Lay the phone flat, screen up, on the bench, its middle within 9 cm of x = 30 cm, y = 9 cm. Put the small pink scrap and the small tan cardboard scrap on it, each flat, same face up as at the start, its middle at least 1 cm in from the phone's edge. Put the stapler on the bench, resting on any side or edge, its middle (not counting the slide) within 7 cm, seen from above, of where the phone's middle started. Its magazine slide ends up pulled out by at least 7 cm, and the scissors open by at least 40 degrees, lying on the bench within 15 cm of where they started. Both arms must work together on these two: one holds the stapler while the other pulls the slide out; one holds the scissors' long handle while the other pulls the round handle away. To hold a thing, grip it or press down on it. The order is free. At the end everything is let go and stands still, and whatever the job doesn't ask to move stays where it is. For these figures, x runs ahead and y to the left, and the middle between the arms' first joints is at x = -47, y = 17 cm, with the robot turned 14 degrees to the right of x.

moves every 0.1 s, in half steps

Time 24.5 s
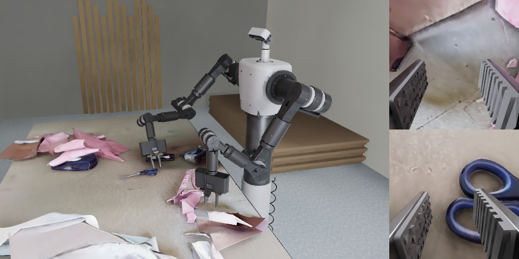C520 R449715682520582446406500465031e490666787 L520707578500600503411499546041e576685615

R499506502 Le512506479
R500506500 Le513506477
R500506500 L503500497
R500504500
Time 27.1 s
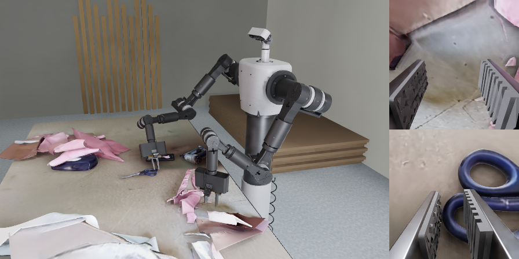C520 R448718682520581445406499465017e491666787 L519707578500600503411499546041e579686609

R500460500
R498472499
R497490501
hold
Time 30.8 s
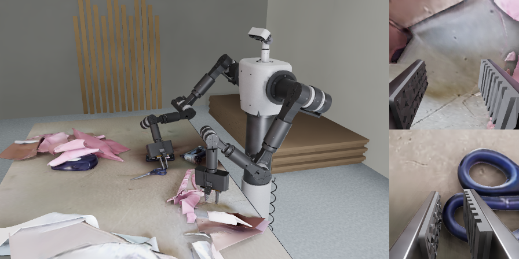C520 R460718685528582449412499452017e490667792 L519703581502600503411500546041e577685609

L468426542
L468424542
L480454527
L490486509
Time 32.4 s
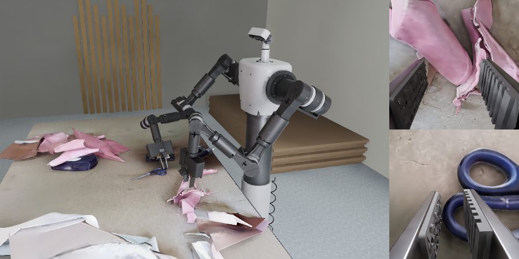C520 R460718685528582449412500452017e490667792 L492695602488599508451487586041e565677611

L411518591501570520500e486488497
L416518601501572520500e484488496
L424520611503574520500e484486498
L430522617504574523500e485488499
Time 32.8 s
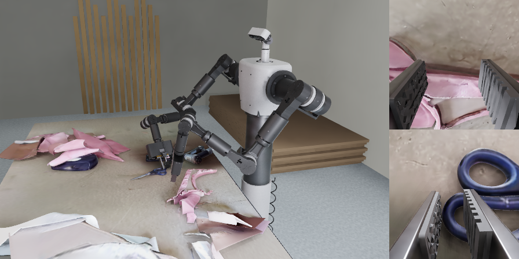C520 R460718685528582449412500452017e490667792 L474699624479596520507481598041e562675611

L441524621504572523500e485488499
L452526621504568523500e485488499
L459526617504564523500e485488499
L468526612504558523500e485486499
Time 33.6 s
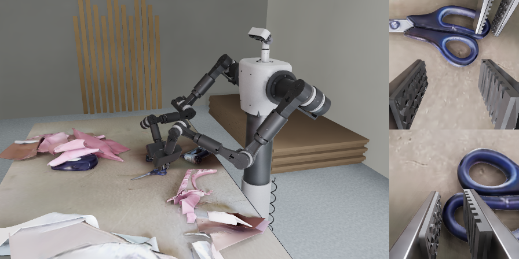C520 R460718685528582449412500452016e490667792 L459709669476585547584494554041e556670611

L497520556503528514500e492492499
L496516545502522511500e494494500
L499514532501514509500e496494501
L500508517501508504500e498498499
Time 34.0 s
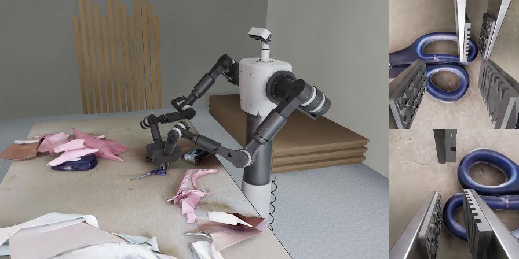C520 R460718685528582449412500452016e490667792 L458712678476582552591500541041e555669611

L502504505e498498499
hold
hold
hold
hold
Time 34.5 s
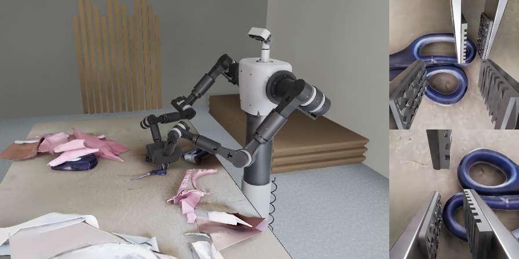C520 R460718685528582449412500452016e490667792 L458712679477582552591500540041e555669611

L498502499500500500460
L498504499500500500460
L498504499500500500476
L496504499e489484477
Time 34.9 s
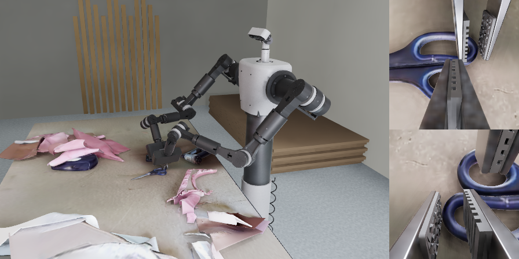C520 R460718685528582449412500452016e490667792 L458713679477582553591500540000e555668611

L496504499e489482472
L495506490
L497506497
L496506499500502500500
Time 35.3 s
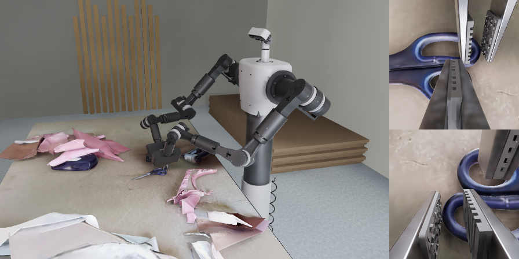C520 R460718685528582449412500452016e490667792 L457714679477582552592500540000e553666608

L496504499e491484484
L496502499e490482481
L496504492
L497504497
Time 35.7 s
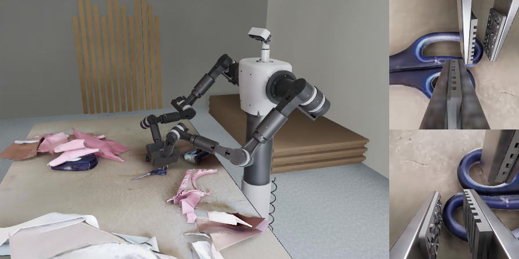C520 R460718685528582449412500452016e490667792 L457714678477582553592500540000e552664606

L496504499
L496504499
L496504499500502500500
L498504499e492488493
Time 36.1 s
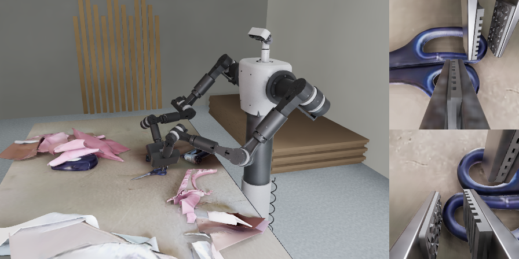C520 R460718685528582449412500452016e490667792 L456715678478582553592500539000e551663606

L498504499e493488491
L497506497
L499506497
L498504499
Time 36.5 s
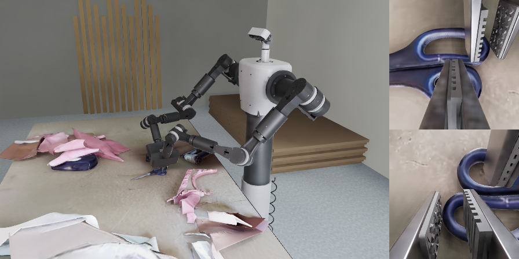C520 R460718685528582449412500452016e490667792 L456716678478582553592500539000e551662605

L498506499
L500506500
L500506500
L498504499
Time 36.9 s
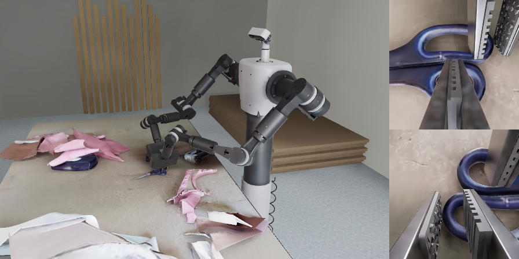C520 R460718685528582449412500452016e490667792 L455717677477582553592500539000e551662605

L498504499
L500506500
L500506500
L500506500
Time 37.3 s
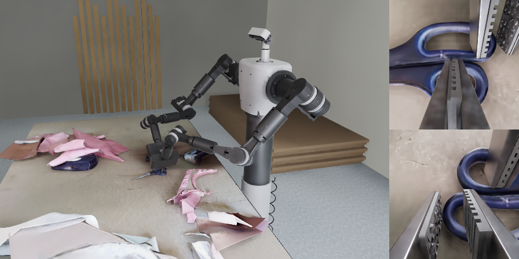C520 R460718685528582449412500452016e490667792 L455718677477582553592501539000e551662605

L500506500
L500504500
L500506500
L500506500
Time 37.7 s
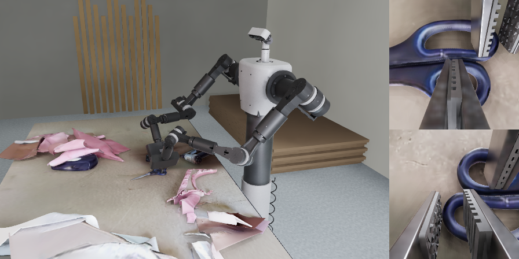C520 R460718685528582449412500452016e490667792 L455718677477582553592501539000e551662605

L500506500
L500506500
L500506500
L500500500
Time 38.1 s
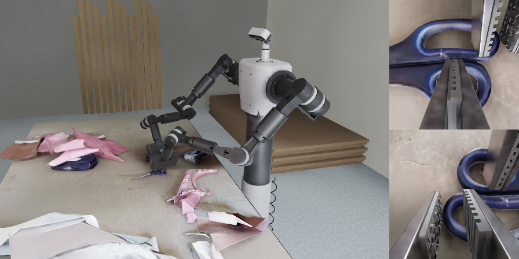C520 R460718685527582449412500452016e490667792 L455719677477582553592500539000e551663605

L500500500
L501500498
hold
L503498492
L505494487
L504496482
L503500480
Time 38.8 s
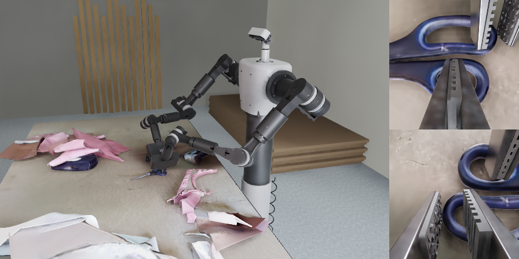C520 R460718685527582449412500452016e490667792 L456718675477582553592501539000e551663603

L501502479
L501502481
L501502481
L499500480
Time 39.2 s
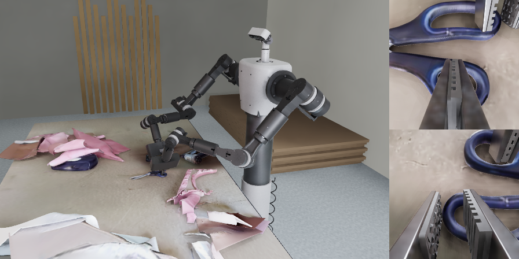C520 R460718685527582449412500452016e490667792 L456718672477582553592501539000e552663601

L497500480
L497500480
L497502480
L495502479
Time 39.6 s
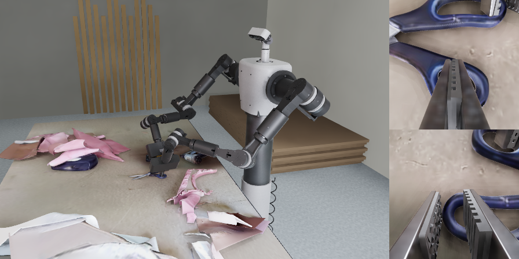C520 R460718685527582449412500452016e490667792 L456718668477582553592501538000e553663599

L494500481
L494500483
L494500483
L492500482
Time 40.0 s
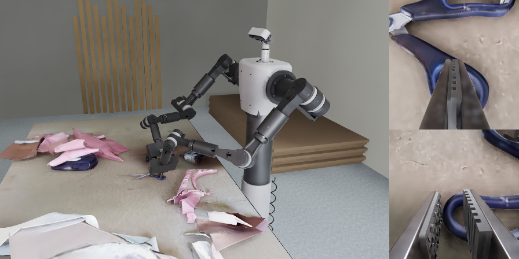C520 R460718685527582449412500452016e490667792 L454718665478582553592500538000e552662598

L490500481
L490500481
L489500483e491484488
L489500483e491484488
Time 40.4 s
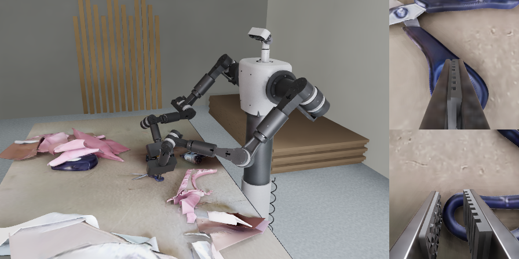C520 R460718685527582449412500452016e490667792 L452718661478582553592500539000e551660597

L492500486
L497500497
L500460500
L500420500
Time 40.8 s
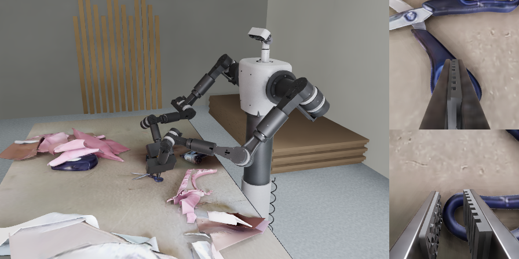C520 R460718685527582449412500452016e490667792 L452713660478582553592500539000e550658595

L496442499
L497484497
hold
hold
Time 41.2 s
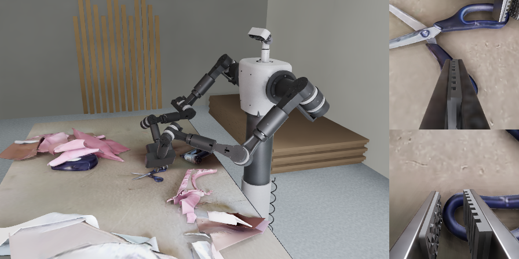C520 R460718685527582449412500452016e490667792 L451708660477582553592501539000e549656594

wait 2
L500500500500500500534
L500500500500500500534
L500500500500500500522
hold
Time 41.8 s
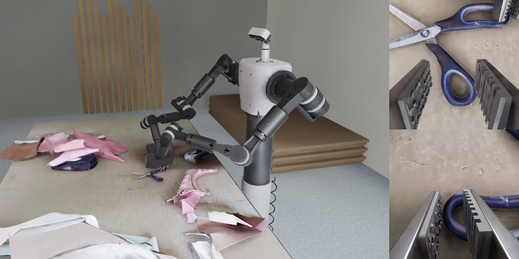C520 R460718685527582449412500452016e490667792 L451708660477582553592501539034e549656594

hold
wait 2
L500490500
L500480500
L498486499
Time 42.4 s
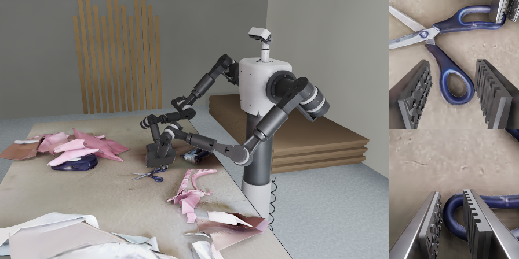C520 R460718685527582449412500452016e490668792 L452706660477582553592500539034e549655593

L498494499
hold
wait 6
R500482500
R500462500
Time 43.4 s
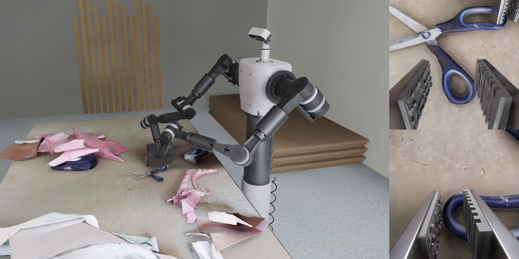C520 R461717685528582449412500452016e490667792 L452706660477582553592501539034e549655593

R499472497
R496490499
hold
hold
R483502500500506500490e493492502
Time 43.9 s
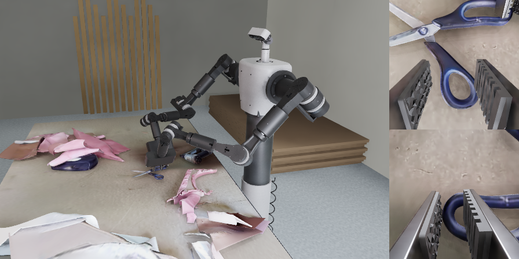C520 R460715685527582449412500452016e489665792 L452706660477582553592501539034e549655593

R434506501501518498490e473468505
R375508510501532498490e450440507
R334502525500544500490e441426510
R333498537501544503490e448428513
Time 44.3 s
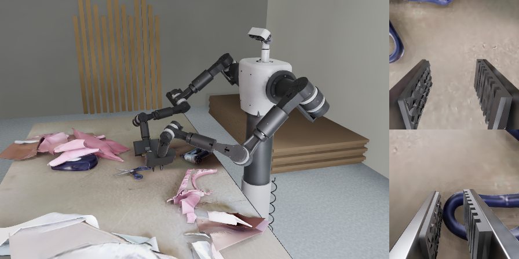C520 R434716688515581443403501476016e481656794 L452706660477582553592501539034e549655593

R381494535501530503490e465448509
R449492518501510503490e484476503
R488496504
hold
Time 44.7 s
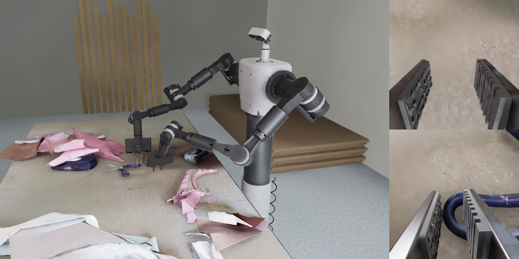C520 R423715691509581443401500485016e477650794 L452706660477582553592501539034e549655593

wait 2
R502502501
R500504500
R500506500
R500504500
R500504500
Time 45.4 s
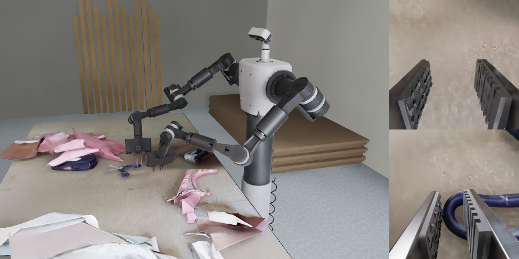C520 R423716691509582443401500485016e477650794 L452706660477582553592501539034e549655593

R500506500
R500506500
R500504500
R500504500
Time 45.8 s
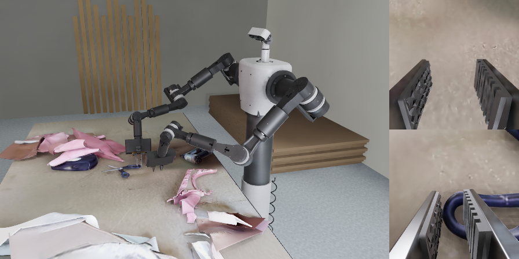C520 R423717691509582443401500484016e477650794 L452706660477582553592501539034e549655593

R502506501
R503506499
R500506500
R500504500
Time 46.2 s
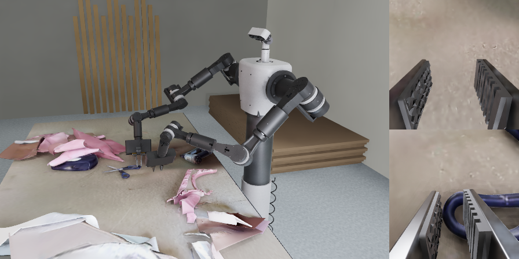C520 R423718691509582443401500484016e477651794 L452706660477582553592501539034e549655593

R500504500
R500506500
R500506500
R500500500
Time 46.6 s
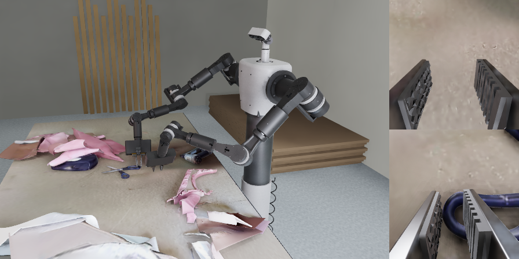C520 R423718691509581442401500485016e478651793 L452706660477582553592501539034e549655593

hold
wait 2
R500502500500500500514
R500502500500500500513
R500500500500500500506
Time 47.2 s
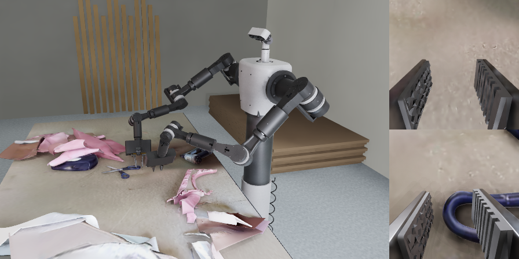C520 R423718691509581442401500485029e477651794 L452706660477582553592501539034e549655593

hold
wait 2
R507466511
R511432521
R513424539
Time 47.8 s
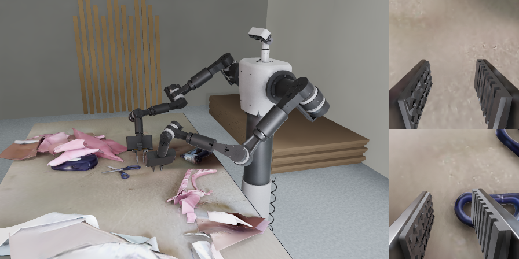C520 R425710694509581442401500485028e476651800 L452706660477582553592501539034e549655593

R517426547
R518428551
R518428551
R507460532
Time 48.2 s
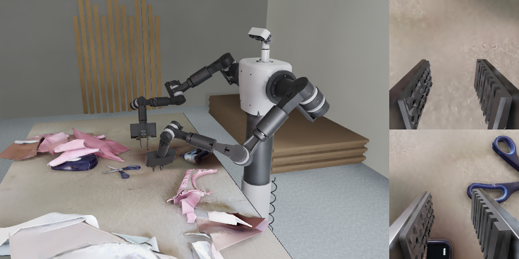C520 R430696703509581442401500485028e474649812 L452706660477582553592501539034e549655593

R498490512
hold
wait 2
L510480442493496495500e507492469
L534442336482490491500e527474410
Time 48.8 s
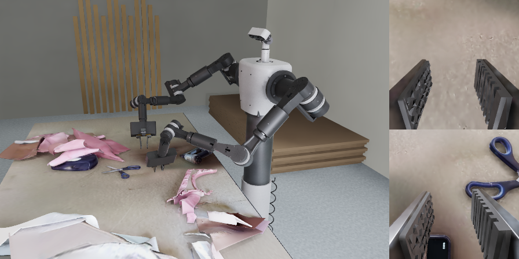C520 R429695703509581442401500485028e474648813 L455703651480584550592499540034e550654590

L538426309479488492500e532468395
L519458390488492498500e519480441
L502488471
hold
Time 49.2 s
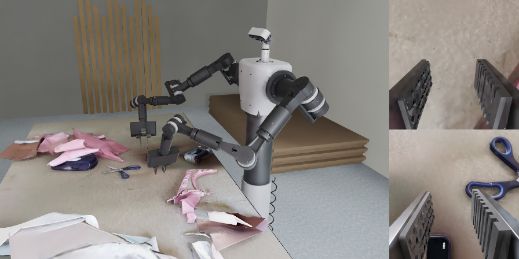C520 R429695703509581442401500485028e475649815 L458695631479588542590500544034e554650578

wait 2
R503510510496500499500e505508515
R516532533488500498500e519530552
R531558567479500494500e542552596
R545576599473502492500e562560633
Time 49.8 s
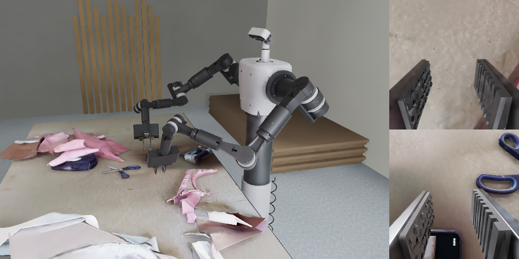C520 R434701711511573432401500483028e480655827 L458695631479588542590500544034e554650578

R554580622474506495500e579552652
R562574633478508496500e588536656
R563558625482508496500e585516642
R553544605489508496500e568500610
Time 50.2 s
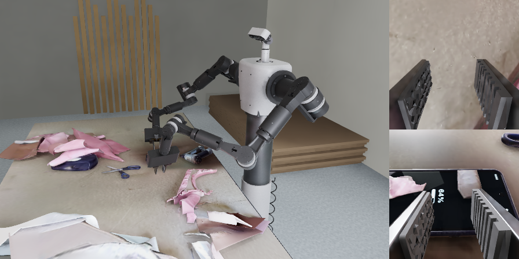C520 R445712734509560420401499488028e495662854 L458695631479588542590500544034e554650578

R535528568494506498500e543494569
R516516531e518496528
R504504508
hold
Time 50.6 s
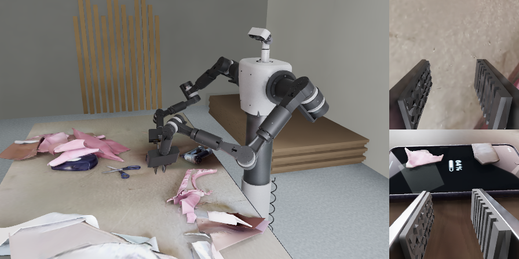C520 R449715740508558419400500490028e500661862 L458695631479588542590500544034e554650578

hold
hold
R499508497500500500540
R497518497500500500540
R500514487501500498536
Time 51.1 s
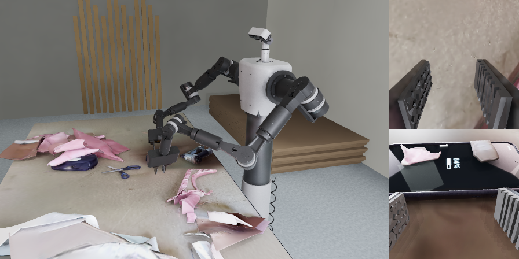C520 R448717739508558419400500490070e500662861 L458695631479588542590500544034e554650578

R501506479501500498515
R501500473
R503500469
R505498468
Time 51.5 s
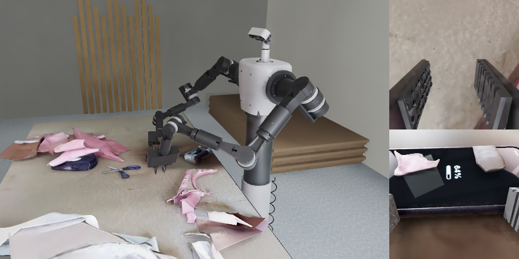C520 R449717734508559419400500490080e499664857 L458695631479588542590500544034e554650578

R505498470
R503500469
R502500471
R504498472
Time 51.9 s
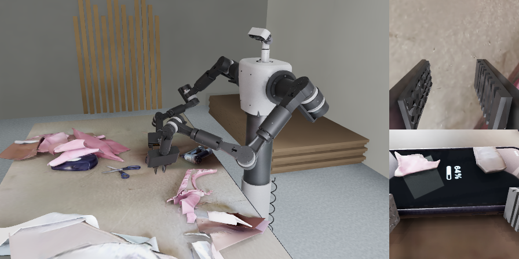C520 R449717728508558419400500490080e497665853 L458695631479588542590500544034e554650578

R505500470
R505500470
R505500470
R503500474
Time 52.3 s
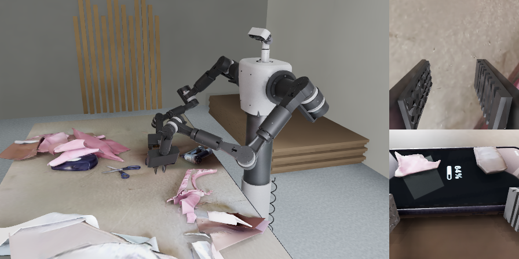C520 R450717723508558419400500490080e496666849 L458695631479588542590500544034e554650578

R503498474
R504498472
R505500470
R503500469
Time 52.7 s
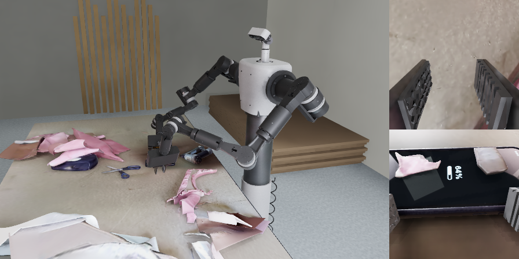C520 R450717717508558419400500490080e495667845 L458695631479588542590500544034e554650578

R503500475
R503498474
R504498472
R503500469
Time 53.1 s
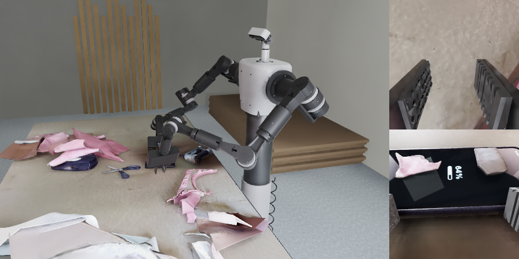C520 R451717712508559419400500490080e494668841 L458695631479588542590500544034e554650578

R503500469
R503498474
R504500476498502499500
R504500476
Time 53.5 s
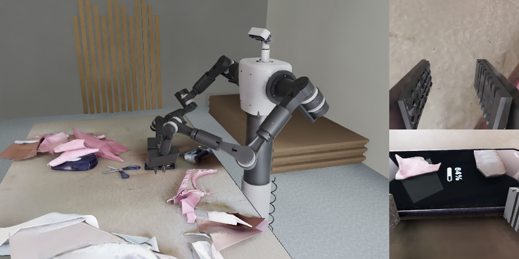C520 R451717706507558419400500491080e494669837 L458695631479588542590500544034e554650578

R507500481500502500500
R507500488500504500500
R505502493500506500500
R505502493500506500500
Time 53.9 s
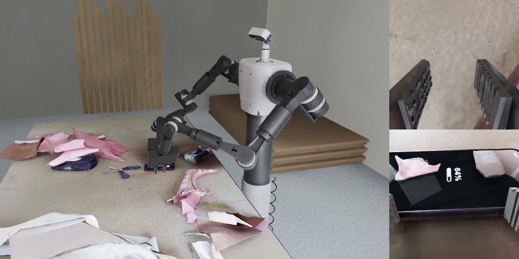C520 R451717704504558419400501495080e494669836 L458695631479588542590500544034e554650578

R505502493500506500500
R505502493500506500500
R506502494500506500500
R506502494500506500500
